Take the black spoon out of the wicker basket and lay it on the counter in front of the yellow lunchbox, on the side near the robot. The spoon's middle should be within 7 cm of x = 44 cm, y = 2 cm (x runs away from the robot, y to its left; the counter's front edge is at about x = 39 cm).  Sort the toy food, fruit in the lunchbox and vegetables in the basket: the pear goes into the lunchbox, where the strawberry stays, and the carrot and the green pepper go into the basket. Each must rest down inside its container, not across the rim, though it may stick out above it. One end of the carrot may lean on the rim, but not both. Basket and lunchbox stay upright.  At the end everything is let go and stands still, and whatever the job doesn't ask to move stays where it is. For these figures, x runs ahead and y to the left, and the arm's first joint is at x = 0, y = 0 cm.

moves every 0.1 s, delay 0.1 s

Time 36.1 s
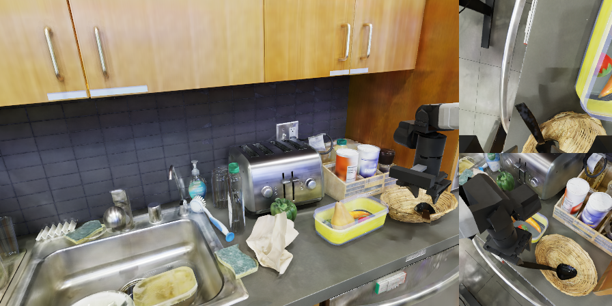C519 R633601416506600502444501583042

R504490505511508504500
R503491507511508504500
R502495503508529506500
R502496501505550509500
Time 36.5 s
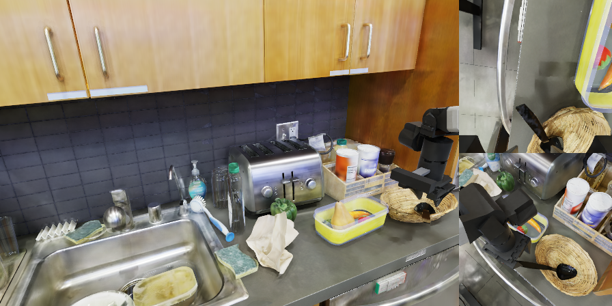C519 R634601416505600509452494588041

R501494503504567512500
R499496504503576513500
R499505496498580515500
R501512486493583516500
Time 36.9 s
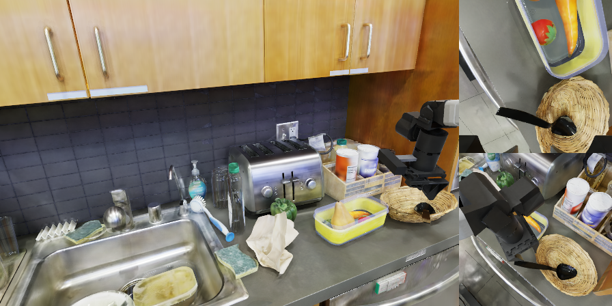C519 R633597420502598518511482598041

R501512483492584517500
R500509482492584517500
R498507483492583517500
R496506484493583517500
